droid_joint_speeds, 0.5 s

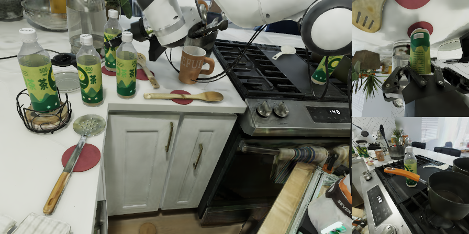R joints 7 42 5 -77 72 169 -83, 886 143 115, 77 36 -53, -42 91 1, 62. Camera 210 625 461, 44 -64 -63, -74 -66 15

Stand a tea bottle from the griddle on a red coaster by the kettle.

[-0.03, 0.01, 0.04, 0.00, 0.04, 0.00, -0.07, 0.00]
